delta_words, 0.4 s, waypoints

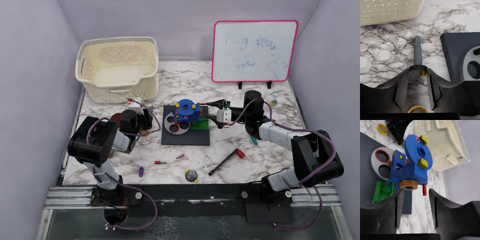R 123 776 487, -96 19 21, 1 -72 69, 46. L -151 910 528, 26 41 88, 95 -24 -17, 34. Camera 940, 1 87 49, 100 -1 0

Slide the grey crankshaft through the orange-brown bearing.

R right 0 tipaway 0 close 1 L up 17 near 1 tipaway 0 close 34
